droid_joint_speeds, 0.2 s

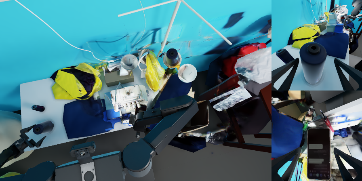R joints -63 58 114 -135 -2 62 67, 201 -272 73, 36 -15 -92, 37 93 0, 94. L joints 42 -87 -101 89 36 -18 57, 258 397 115, 54 -81 -23, -84 -53 -12, 99. Camera 118 -213 1192, 24 -6 -97, -22 -97 1

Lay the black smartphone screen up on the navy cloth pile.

[0.06, -0.01, 0.01, 0.14, 0.30, -0.04, -0.28, 0.06, 0.19, -0.50, 0.18, 0.16, -0.12, -0.53, 0.02, 0.00]
